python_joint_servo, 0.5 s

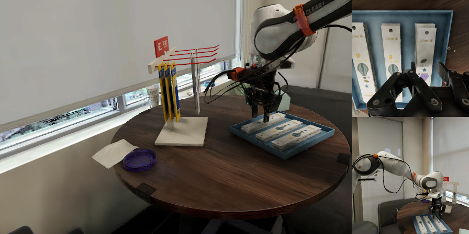R joints 7 17 -16 -102 5 119 96, 631 -82 43, 0 0 -100, 96 -28 0, 47. Camera 302 626 386, 67 -63 -39, -71 -70 -9
arm.servo_j([0.128, 0.304, -0.283, -1.780, 0.079, 2.074, 1.681])
arm.gripper.move(0.047)

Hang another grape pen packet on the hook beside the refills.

arm.servo_j([0.128, 0.311, -0.281, -1.793, 0.084, 2.094, 1.678])
